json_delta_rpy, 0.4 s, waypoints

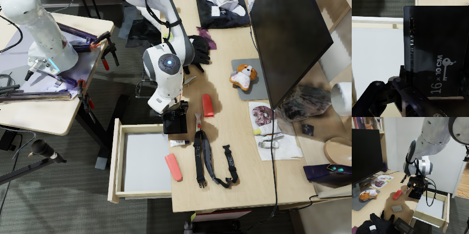R 541 -179 47, 0 -1 -100, 97 25 0, 67. Camera 638 -613 919, -8 44 -89, 98 18 0

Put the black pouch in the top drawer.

{"arm": {"position": {"x": -72.4, "y": -163.1, "z": 21.5}, "rotation": {"roll": 1.7, "pitch": -2.7, "yaw": -1.4}, "grip": 0.31}}
